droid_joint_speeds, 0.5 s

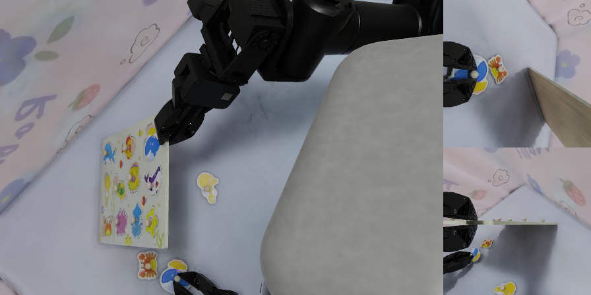R joints -15 -35 32 -133 -151 -3 -75, 326 24 243, 9 69 -72, -60 -54 -59, 6. L joints 63 13 -16 -114 7 -15 29, 154 212 26, 82 16 -54, 19 -98 -1, 11. Camera 168 65 883, 12 -14 -98, -76 -65 0

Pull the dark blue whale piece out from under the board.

[0.00, 0.00, 0.00, 0.00, 0.00, 0.00, 0.00, 1.00, -0.09, 0.15, -0.11, 0.11, 0.11, -0.10, 0.14, 1.00]
